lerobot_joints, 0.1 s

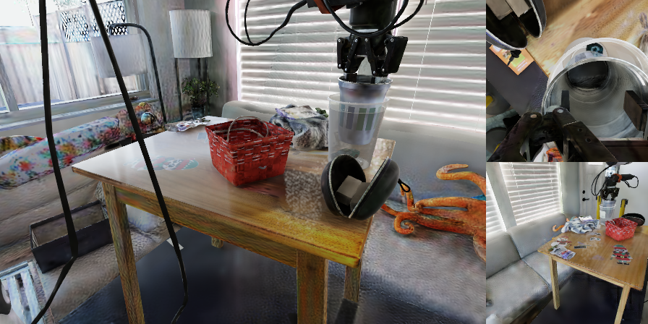R joints -28 22 16 -81 -6 104 7, 654 -176 153, 1 0 -100, 32 95 0, 59. Camera 106 -439 248, 61 69 -39, 74 -67 -2
{"j1.pos": -27.6, "j2.pos": 22.0, "j3.pos": 15.7, "j4.pos": -81.2, "j5.pos": -6.1, "j6.pos": 104.0, "j7.pos": 7.4, "grip.pos": 67}

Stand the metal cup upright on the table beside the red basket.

{"j1.pos": -26.1, "j2.pos": 23.9, "j3.pos": 15.8, "j4.pos": -64.9, "j5.pos": -6.4, "j6.pos": 89.3, "j7.pos": 7.1, "grip.pos": 67}
